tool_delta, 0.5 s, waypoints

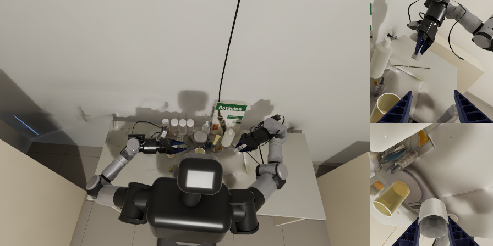R 353 1219 548, -53 85 -2, 73 44 -52, 34. L 10 1085 502, 99 9 10, 13 -51 -85, 54. Camera 1408, 1 86 52, 100 -1 0

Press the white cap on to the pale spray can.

R417393478557468502466 L500500500500500500501
